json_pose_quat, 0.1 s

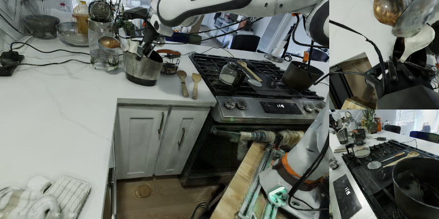R 750 122 150, 33 12 -94, 43 -90 3, 5. Camera 225 620 447, 43 -65 -63, -74 -65 16
{"arm": {"position": [0.750, 0.122, 0.150], "rotation": [0.024, -0.959, -0.219, -0.179], "gripper": 0.005}}

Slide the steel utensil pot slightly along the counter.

{"arm": {"position": [0.748, 0.120, 0.160], "rotation": [0.024, -0.960, -0.219, -0.173], "gripper": 0.026}}
